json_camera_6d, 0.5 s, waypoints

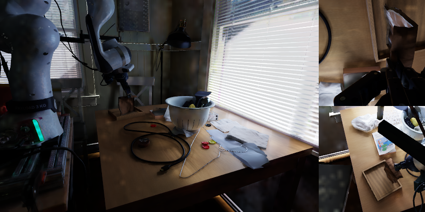R -194 -65 1071, 21 80 56, -45 -43 78, 9. Camera 387, 1 -96 -28
{"arm": {"position": [-0.194, -0.065, 1.071], "rotation": [-0.869, 0.413, -0.273, -0.449, -0.428, 0.784], "gripper": 0.009}}

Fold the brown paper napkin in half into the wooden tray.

{"arm": {"position": [-0.216, -0.035, 1.121], "rotation": [-0.868, 0.411, -0.277, -0.455, -0.437, 0.776], "gripper": 0.000}}
